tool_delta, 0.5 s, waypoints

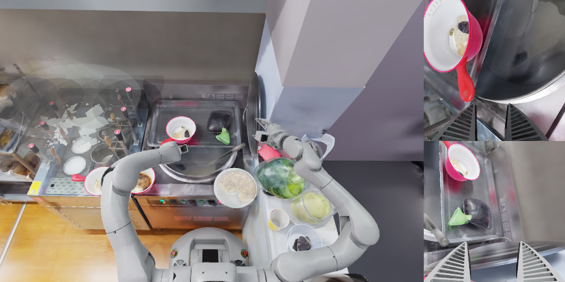R 240 998 780, -33 57 75, 13 -76 63, 70. L -225 1228 768, -20 83 52, 31 55 -77, 41. Camera 1429, 2 82 57, 100 -2 0

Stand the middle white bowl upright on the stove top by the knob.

R500500500500500500501 L404569453495474460502
